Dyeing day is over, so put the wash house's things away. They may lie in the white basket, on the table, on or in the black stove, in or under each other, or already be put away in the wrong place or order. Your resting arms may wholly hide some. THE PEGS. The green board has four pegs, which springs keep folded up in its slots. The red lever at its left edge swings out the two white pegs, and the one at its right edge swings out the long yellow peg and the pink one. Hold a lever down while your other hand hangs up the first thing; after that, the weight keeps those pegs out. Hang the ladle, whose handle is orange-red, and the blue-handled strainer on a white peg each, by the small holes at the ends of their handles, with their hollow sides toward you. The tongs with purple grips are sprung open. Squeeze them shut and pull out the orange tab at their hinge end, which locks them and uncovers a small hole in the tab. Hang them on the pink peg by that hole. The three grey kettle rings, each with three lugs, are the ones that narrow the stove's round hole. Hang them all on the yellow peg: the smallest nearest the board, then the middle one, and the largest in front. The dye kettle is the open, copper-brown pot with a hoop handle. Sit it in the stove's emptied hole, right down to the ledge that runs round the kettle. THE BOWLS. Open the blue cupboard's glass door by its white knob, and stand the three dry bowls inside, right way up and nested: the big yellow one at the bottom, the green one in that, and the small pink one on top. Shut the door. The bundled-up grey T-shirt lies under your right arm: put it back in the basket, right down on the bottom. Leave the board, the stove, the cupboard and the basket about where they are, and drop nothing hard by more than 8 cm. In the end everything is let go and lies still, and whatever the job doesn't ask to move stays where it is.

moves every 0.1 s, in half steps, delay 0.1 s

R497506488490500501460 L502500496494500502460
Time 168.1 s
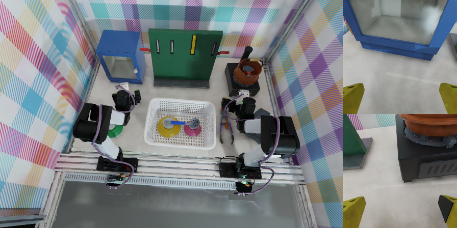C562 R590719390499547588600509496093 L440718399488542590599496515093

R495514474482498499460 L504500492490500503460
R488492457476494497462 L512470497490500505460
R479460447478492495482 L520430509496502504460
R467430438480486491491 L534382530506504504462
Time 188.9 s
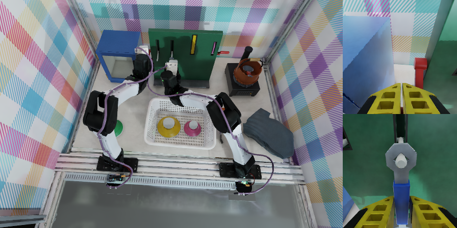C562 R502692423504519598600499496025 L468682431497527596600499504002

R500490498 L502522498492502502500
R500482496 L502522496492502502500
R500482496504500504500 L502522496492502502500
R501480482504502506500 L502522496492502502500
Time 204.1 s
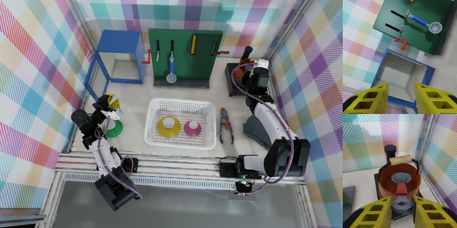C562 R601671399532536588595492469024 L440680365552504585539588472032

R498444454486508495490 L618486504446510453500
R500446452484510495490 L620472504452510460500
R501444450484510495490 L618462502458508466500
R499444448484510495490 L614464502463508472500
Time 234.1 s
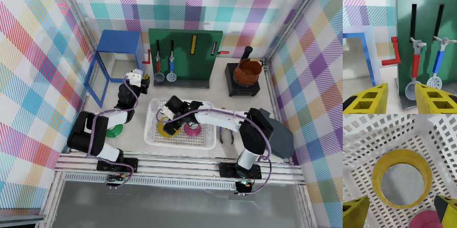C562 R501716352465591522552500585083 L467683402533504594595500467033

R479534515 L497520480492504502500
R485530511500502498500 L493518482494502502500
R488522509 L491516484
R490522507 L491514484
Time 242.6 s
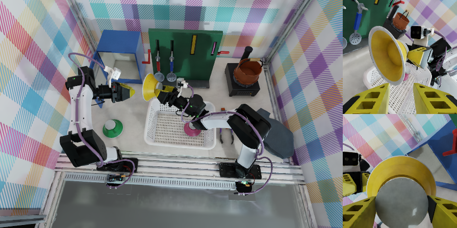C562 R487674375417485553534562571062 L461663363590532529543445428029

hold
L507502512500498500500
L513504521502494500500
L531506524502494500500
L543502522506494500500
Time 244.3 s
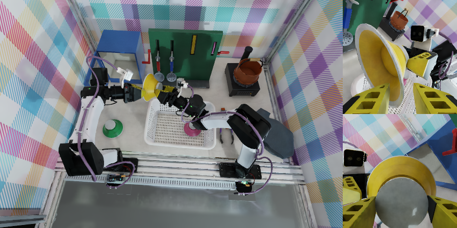C562 R487674375417485553534562571062 L472667365591531529542443429029

hold
hold
hold
L500500500500500500471
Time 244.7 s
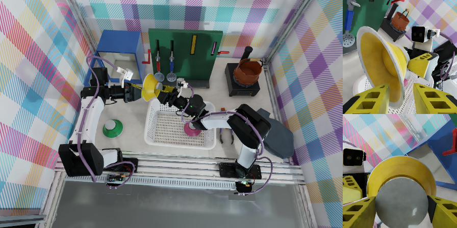C562 R487674375417485553534562571062 L472667365590531530543444429029

L500500498500500500471
L500498498500500500490
hold
hold
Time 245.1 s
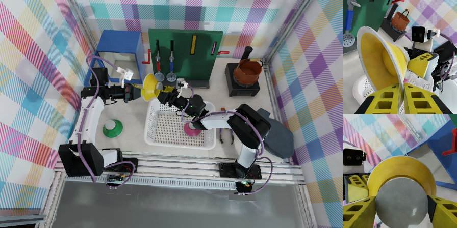C562 R487674375417485553534562571062 L472667365590531530543444429004

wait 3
R498498500500500500522
R498498500502500500522
R500498502502500500520
R498504502 L500498498
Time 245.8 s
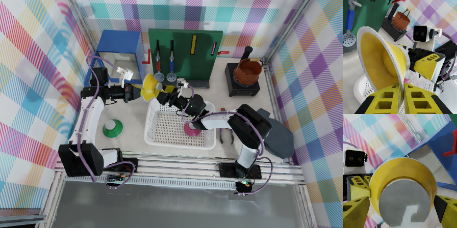C562 R487673375417484553534562571082 L472667366590532530544444429005

R498508502
R500508500500498500500 L500498498502502498496
R512512491 L496500494508502504496
R525516483500498496500 L492502490514502507496
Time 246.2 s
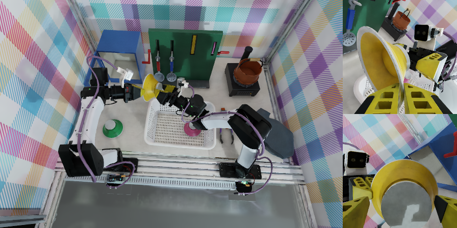C562 R487673375417483553533561572083 L472667365590532530544444429005

R527542475499498484500 L477508481529502517496
R523552473501496474500 L461514478539498524496
R487574473508490452500 L447524477546494534496
R453604474509484431500 L445530479550494540496
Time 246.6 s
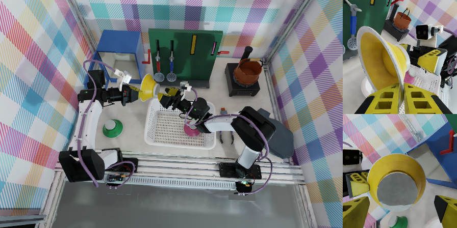C562 R491676372416487553537558573083 L467667362586534537549462422005

R424622466510476417500 L445536483548496546496
R408620459512470413500 L445540489548498548496
R407616447514462415500 L444544499547500552496
R419628442514460413500 L442548505545500556496
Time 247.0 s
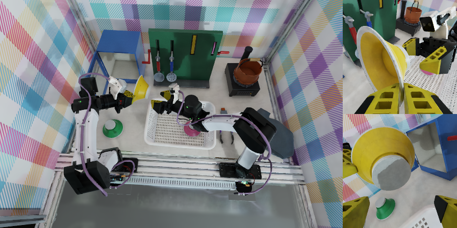C562 R482682368412507547546539580083 L460671359578540548555490417005

R435640437512458415500 L439550513543500560496
R446640431510456417500 L435552519543502564496
R458628426508454423500 L428554534544502572496
R466614422508452427500 L420554548546504578496
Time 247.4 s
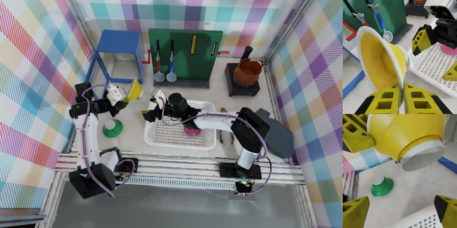C562 R470691360411532534540515590083 L452678360566549557554522419005

R474600423507454438500 L411554565548504584496
R480590425505456444500 L404552579548504586496
R487580441502466456500 L401552593544502586496
R490568454498474468500 L397548603540500586496
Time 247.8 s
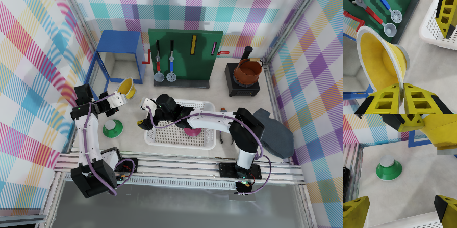C562 R465695351416550521524499597083 L441687366548558566537554425005

R494558470495484476500 L402544611538498582496
R495550480491490482500 L408536613538498580496
R495546484491492486500 L420532612536496574496
R495544486491492488500 L431530610534496568496
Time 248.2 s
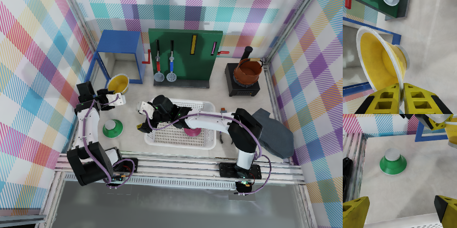C562 R464697349418554518519496598083 L429697379528563572513572432005

R495546484491492488500 L447530607525496553496
R495546484491492488500 L457526604518494541496
R495546486491492488500 L473518605511494527496
R497540486491492488500 L482502611507494518496
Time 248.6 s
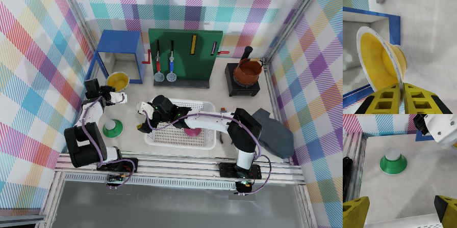C562 R464700348419556517518497598083 L424709392516567572495574433005

R497524488494494492500 L484480623509494514496
R498506492 L484472627511494511496
R498496496 L488480619507494510496
L492492609500492508496
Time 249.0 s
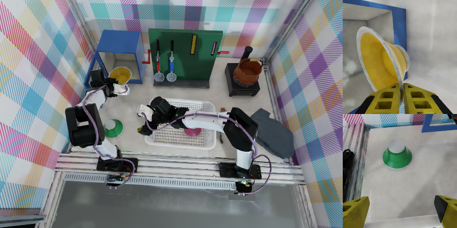C562 R463703347420559513515499599083 L424709406514568572491573432005

L493500596496492506496
L492506585492492504496
L492508575492492504496
L492510571492492504496
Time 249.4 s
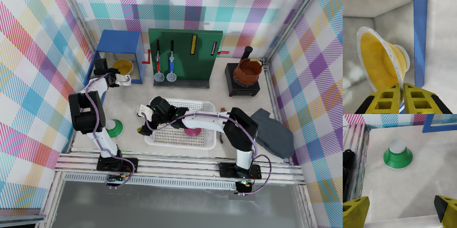C562 R463703347420559512515499599083 L425708420514570570489571431004

L493506558496492502496
L494504548500492502496
L494504532500492502496
L493504526500492502496
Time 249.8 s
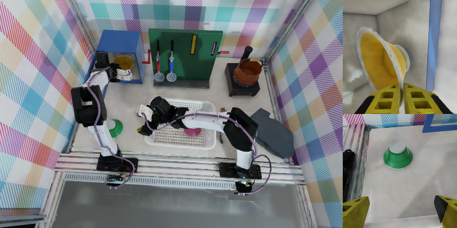C562 R463703347420559512515499599083 L425708426513572568488570429004

L491504524502492502496
L491504522502492502496
L491504522502492502496
L491504522502492504496
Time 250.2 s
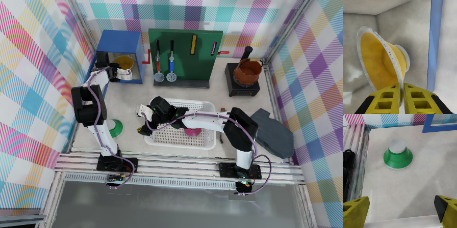C562 R463703347420559512515499599083 L425708427513572568489569429004

L493502520502492504496
L495500514504494502496
L497494510
L496492508
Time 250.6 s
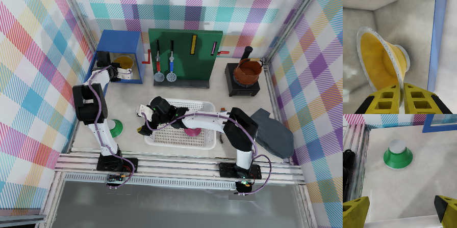C562 R463703347420559512515499599083 L424710428510573568490568428004

L498492508
L498494506
L500496502
L500498502
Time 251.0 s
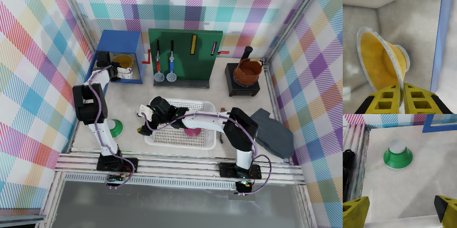C562 R463703347420559512515499599083 L424709429510571569491570429004

hold
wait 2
R492504502 L500502500
R482506505500502500500 L500504502
R458516506 L502510506
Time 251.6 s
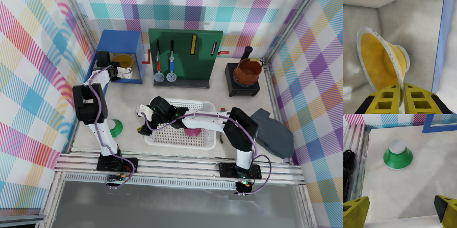C562 R462702347420559513515499599083 L424709430510571570491570429004

R438528505500504498500 L503516510502500500496
R424542502498504494500 L505520510
R420546502498504494500 L505520510
R420546504496506494500 L506520504
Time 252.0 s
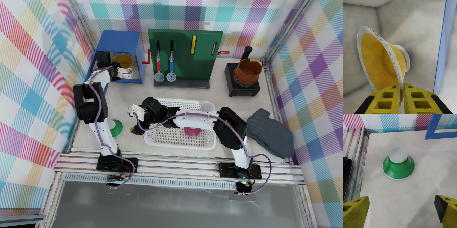C562 R452705347419558512513498599083 L424710431509571570490571430004

R422548506496506492500 L506522500
R426546506496506492500 L506520496
R430548504496506492500 L504520492494500498496
R448542503496504494500 L503522490494500498496
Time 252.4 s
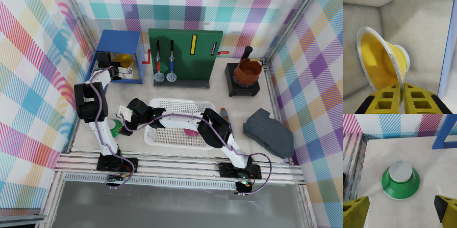C562 R437708348419557512513498599083 L424711432510569572490572432004

R464536502498504494500 L503522490494500498496
R486530501498504494500 L503520490494500498496
R496524500498506494500 L503518490
R502524500496506494500 L504514492
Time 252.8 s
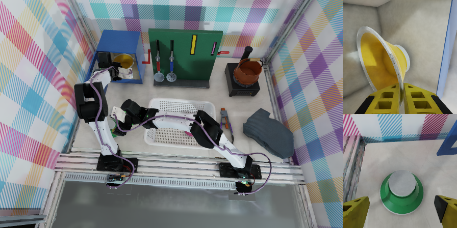C562 R430711349419557511513498599083 L424712432510570571491572431004

R502524500496504494500 L504510494
R502522500498504494500 L502504498
R502522500498504494500
R504522500498504494500
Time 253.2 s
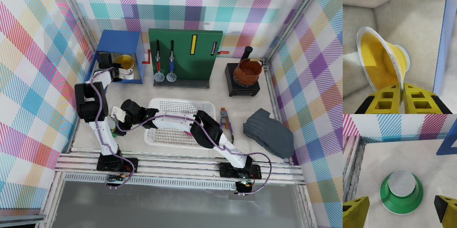C562 R430711349419557512513498599083 L425713431510571570491571430004

R502518498
R502510498
hold
hold
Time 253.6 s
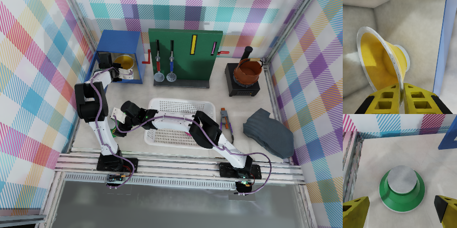C562 R431714348421560512515499599083 L425713431510571570491571430004

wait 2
R496504502500500500493 L500502498498500500524
R492508502500500498493 L500502498498500500524
R480518505 L500502498498500500517
R472526505
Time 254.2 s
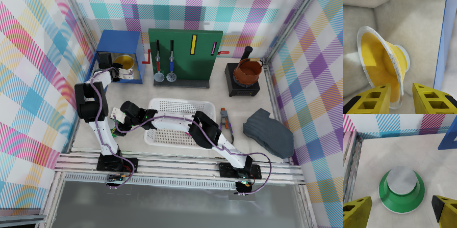C562 R430714349421559513515499599076 L425713431510571570491571430027

R468532506 L500500496
R468534504 L500500494
R472528503 L499490482
R476524501 L499478472
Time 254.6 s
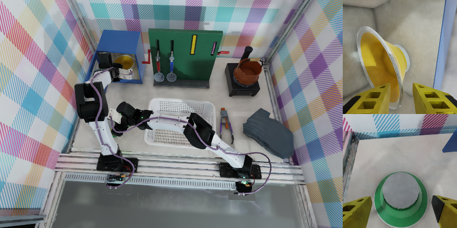C562 R424718350421559513515499599076 L425713431510571570491571430027

R480518501 L495466448
R480516501 L492452426502502500500
R486514501 L491448406
R490514501498500500500 L491452398506504502500
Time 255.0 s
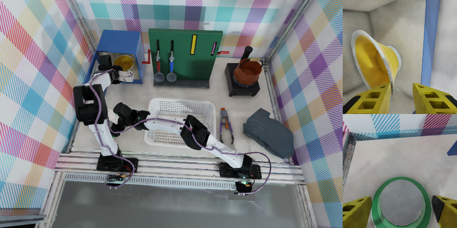C562 R420720351420559513515499599076 L425712425510572568491569428027

R496512500 L487470411
R498506500 L490482428504502500500
L494484458
L497484476504504500500
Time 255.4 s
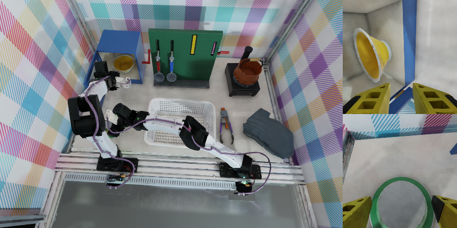C562 R420722351421560513515499599076 L424709412509572568491569428027

L497480488506504500500
L497478488506504500500
L497480488506504500500
L497478488506504500500
L497482490506504500500
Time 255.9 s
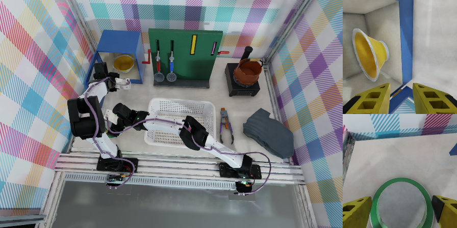C562 R419721351420559513515499599076 L424709411509572569492569428027

L500488494
hold
hold
hold
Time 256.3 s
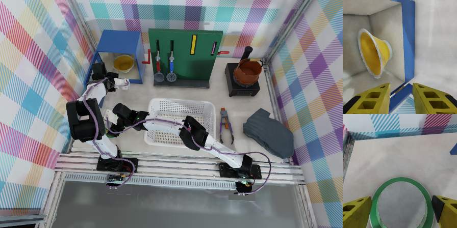C562 R419722351421559513515499599076 L424707410511571570490571430027

hold
hold
R500500502502500500460
R500500502502500500460 L498500502
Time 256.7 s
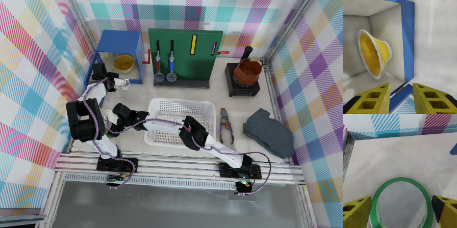C562 R419722351421559513515499599066 L424707410511571570490571430027

R500500502500500500460 L498502500
R498500500500500500460 L500502500498500500500
R500500500500500500460 L502494498496498496500
R500500500500500500460 L506486498496498494500
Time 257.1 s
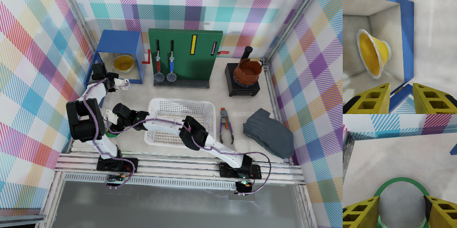C562 R419722351421559513515499599053 L424707410511571570490570430027

R502496500 L510454497497496486500
R504492500 L514422499501494480500
R508466500502498502490 L522380499510492469500
R512442499502498504490 L528358493516488461500
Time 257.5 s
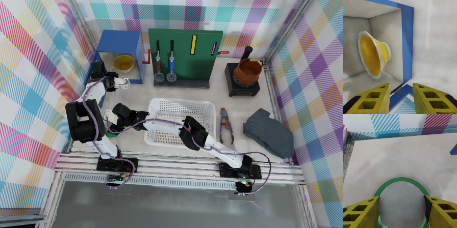C562 R419722351421559513515499599053 L425703409513571569494570429027

R528402501505498514490 L538358468515488449500
R544364498505498522490 L548364452515488441500
R568326497508498532490 L558374429515490431500
R572292504510498546490 L566384413514494423500
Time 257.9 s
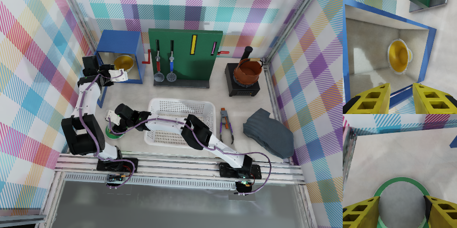C562 R425721349422562512515500599053 L430681404523558578513578438027

R585270516515500559490 L573408392508500417500
R591260523518504569490 L576422384502504416500
R605276525514508571490 L580432380500510416500
R611296526510512572490 L582436374498514416500
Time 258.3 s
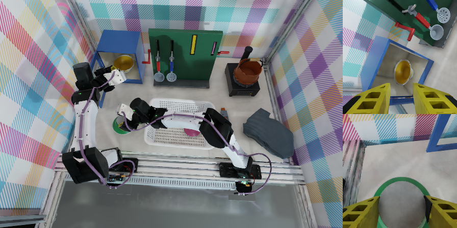C562 R442703350416551516519500598054 L440665387540539583541574446027

R608328533497518566490 L578450374496518422500
R604352541487524565490 L576454376496522426500
R593374547477528563490 L567480392497526436500
R589390548469530562490 L559502405495526444500
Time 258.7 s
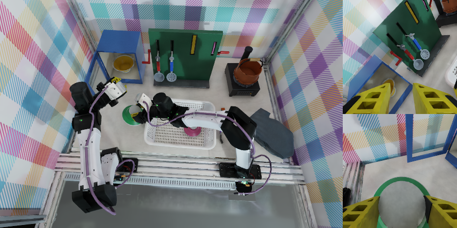C562 R459690357410534526531510594054 L452657365556518581560558445027

R580396546467530564490 L543538436494522458500
R578394542467530566490 L530560460494518468500
R576390540469532570490 L513560485495512478500
R576384540470534572490 L506544496495506486500
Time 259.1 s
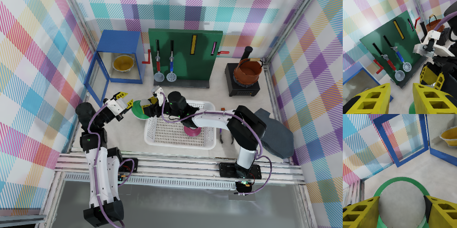C562 R471689365410525536544537582054 L459665354567508574564545437027

R572382540470534576490 L502514502500502492500
R572380540468536580490 L502498500
R566380539468534584490 L500494502
R562382535466534588490 L500494502
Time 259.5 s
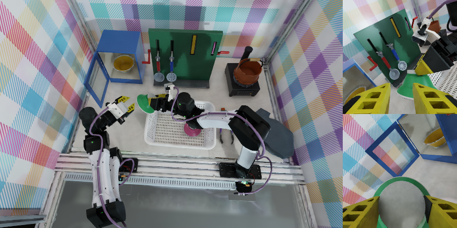C562 R479686372414513549545564562054 L459670353569506573564542436027

R554380531467534592490 L500496502
R548388530467532596490 L498498504
R535404524465528596490 L498498504
R525426523465524596490
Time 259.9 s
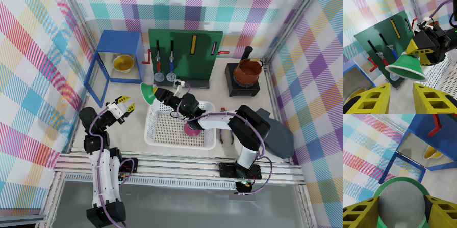C562 R484677378422495563527588540054 L459669353569505572564542436027

R505444512465518592490
R494440506469516592490
R488428501476512587490
R488424495482510581490 L498504502
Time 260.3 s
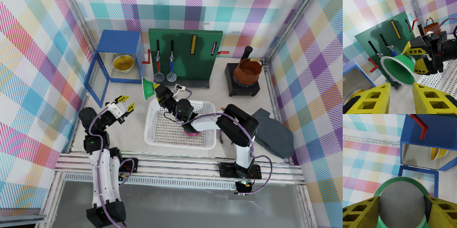C562 R480679380434485573494599515054 L459669353569504572565541436027

R492432492489506563490 L498502502
R493444490496504544490
R504450492502502532490
R510452495505502524490
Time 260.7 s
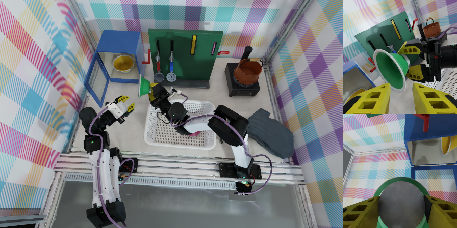C562 R476677379439479576477597508054 L459669353569505572565541436027

R514454495507502520490
R514452493507502518490
R512452493509502518490
R512454493509502518490
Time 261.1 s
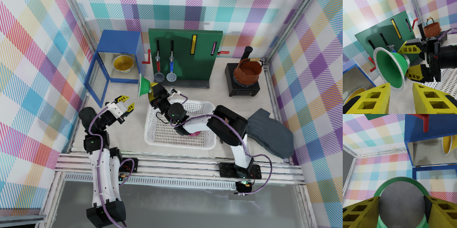C562 R476677379440478577475596508054 L459669354569505573565541436027

R510456493509500516490
R506466494507500512490
R504476494504500506490
R502484496
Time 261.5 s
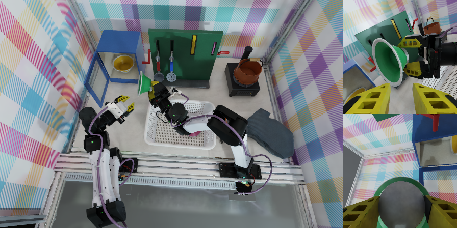C562 R477673379442472577469594511054 L459669354569505573565541436027

R502490498
R502492498
R502492500
R502492500
R502492500
R502492500
R502492500
R502494500
R502494500
R502496500
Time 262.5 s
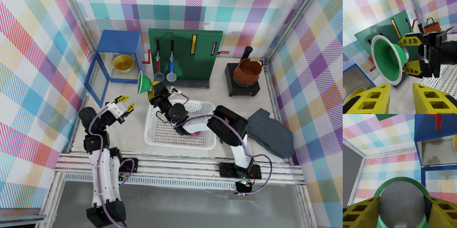C562 R477671378442471576468594511054 L459669354569505573565540436027

hold
hold
R500504502
R498506500
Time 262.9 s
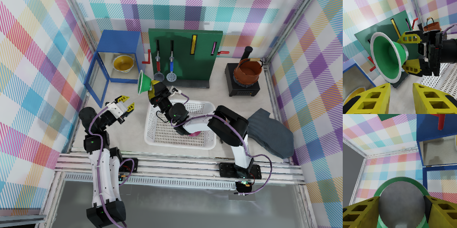C562 R477671378443471577467594512054 L459669354569505573565540436027

R498506502
R498506500
R498504500 L503496512504498500500
R498504500 L503492524506494502500
R500504500 L510494538508494500500
L518496547508492500500
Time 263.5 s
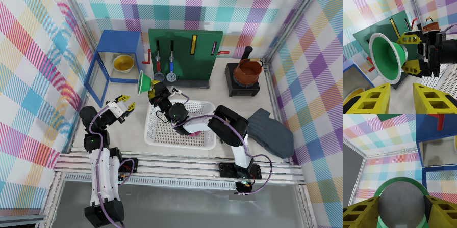C562 R477671378443471577468594512054 L460670355570506571564540434027

L520498547508492498500
L520502543504492498500
L514504533504492498500
L511508523502494498500
